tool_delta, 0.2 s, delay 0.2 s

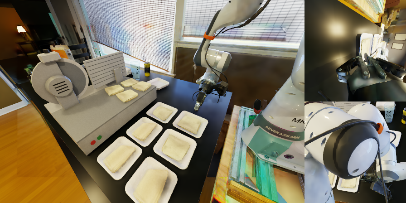R 244 426 495, -47 63 -61, -38 -77 -50, 17. Camera 473, -2 59 80, 100 4 0

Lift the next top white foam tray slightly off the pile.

R451501448507497504495
